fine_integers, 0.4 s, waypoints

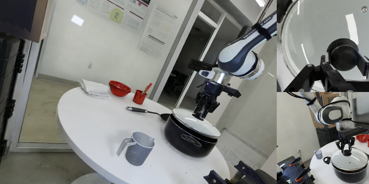R 465 -241 176, 0 0 -100, -92 38 0, 47. Camera 126 463 338, 73 -64 -24, -53 -76 38
46543,-24073,17631,17422,-26120,-63,4659

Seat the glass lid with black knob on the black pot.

46436,-23973,15659,17386,-26178,2,649
